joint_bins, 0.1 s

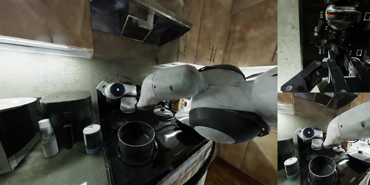R joints 44 70 -46 -47 -38 174 -9, 889 419 215, 96 9 -27, -26 -9 -96, 20. Camera 164 464 377, 89 -42 -20, -42 -91 2

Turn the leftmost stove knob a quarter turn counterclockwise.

127 127 130 129 125 128 129 59
